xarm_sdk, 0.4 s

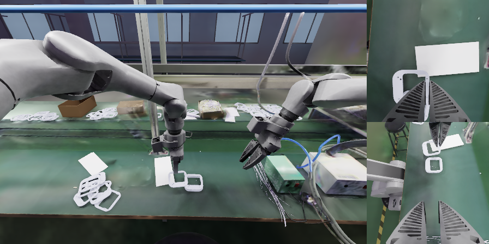R 336 -238 161, 0 41 -91, 100 0 0, 32. L 384 59 59, 4 1 -100, 99 12 4, 8. Base. Camera -117 24 627, 86 0 -51, 0 -100 0
right.set_servo_cartesian([335.7, -238.4, 160.8, -179.8, -24.1, 90.0])
right.set_gripper_position(230)
left.set_servo_cartesian([384.3, 59.0, 58.9, 177.7, -0.1, 97.1])
left.set_gripper_position(55)
base.move(0.0, 0.0, 0.0)

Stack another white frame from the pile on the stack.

right.set_servo_cartesian([335.6, -238.5, 160.9, -179.7, -24.0, 90.1])
right.set_gripper_position(234)
left.set_servo_cartesian([394.4, 9.2, 53.4, 178.2, 0.7, 93.5])
left.set_gripper_position(0)
